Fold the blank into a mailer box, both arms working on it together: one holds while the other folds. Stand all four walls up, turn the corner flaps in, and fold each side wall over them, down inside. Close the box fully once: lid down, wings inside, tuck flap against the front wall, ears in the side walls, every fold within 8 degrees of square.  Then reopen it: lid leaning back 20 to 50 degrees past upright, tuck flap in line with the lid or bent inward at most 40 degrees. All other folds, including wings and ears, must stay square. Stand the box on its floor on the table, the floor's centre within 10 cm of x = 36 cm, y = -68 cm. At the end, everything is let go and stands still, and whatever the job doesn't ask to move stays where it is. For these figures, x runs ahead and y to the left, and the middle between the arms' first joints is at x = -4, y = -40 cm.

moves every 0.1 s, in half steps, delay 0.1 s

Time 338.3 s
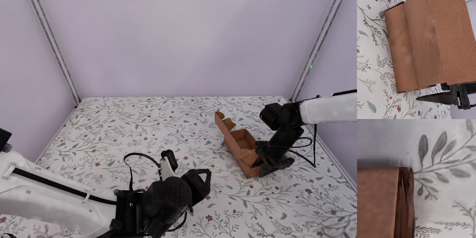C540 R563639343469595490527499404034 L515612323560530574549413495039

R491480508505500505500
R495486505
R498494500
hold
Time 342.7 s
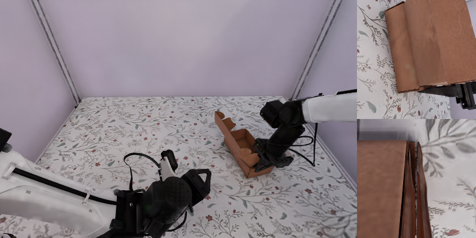C540 R561637343467594492526501404012 L515612323560530574549413495039

R500500500500500500519
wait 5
R502500498
R501500496498500500500
R511488494496498499500
R519474494
R525462495494498499500
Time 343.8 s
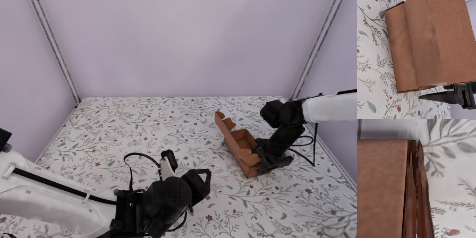C540 R562637343467594491527500404034 L515612323560530574549413495039

R529450500
R531430504495498505500
R533418499491498508500
R524404495490498510500
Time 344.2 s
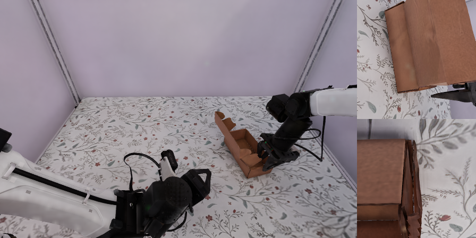C540 R566629344467594491526500403034 L515612323560530574549413495039

R513398491491498514500
R495398495493498516500
R484400499497496515500
R483430497497498513500
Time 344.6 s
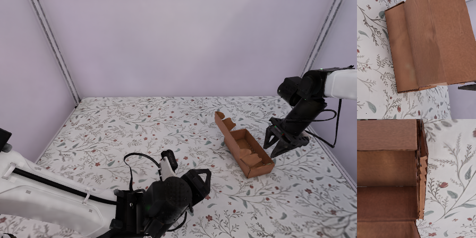C540 R567616346463593492526502403034 L515612323560530574549413495039

R490460492496498509500
R495486485491498506500
R495494487493498506500
R494494493495498505500
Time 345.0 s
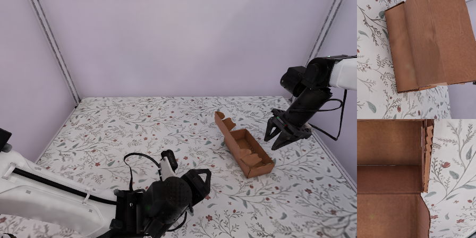C540 R566610347461592492526502403034 L515612323560530574549413495039

R493494495497498505500
R495494497
R496494499
R498496502
